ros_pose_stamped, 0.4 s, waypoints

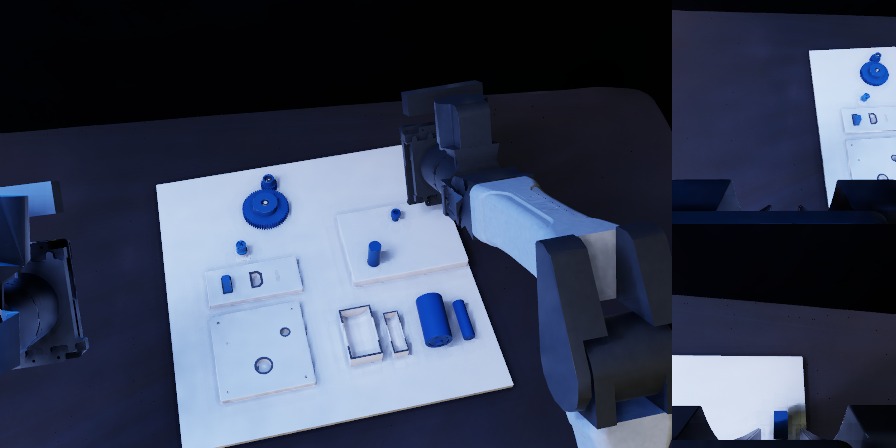R 599 -210 30, 80 6 -60, 8 -100 0, 34. L 346 210 190, 63 1 -78, 2 -100 0, 23. Camera -3 3 823, 57 -9 -82, -15 -99 0
right_pose: {position: {x: 0.5993, y: -0.2105, z: 0.0304}, orientation: {x: -0.893, y: -0.035, z: -0.448, w: 0.017}}
right_gripper: {position: 0.0337}
left_pose: {position: {x: 0.3461, y: 0.2100, z: 0.1900}, orientation: {x: -0.943, y: -0.008, z: -0.333, w: 0.003}}
left_gripper: {position: 0.0227}

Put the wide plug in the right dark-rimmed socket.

right_pose: {position: {x: 0.6100, y: -0.2075, z: 0.0303}, orientation: {x: -0.887, y: -0.039, z: -0.459, w: 0.020}}
right_gripper: {position: 0.0332}
left_pose: {position: {x: 0.3462, y: 0.2102, z: 0.1898}, orientation: {x: -0.943, y: -0.008, z: -0.333, w: 0.004}}
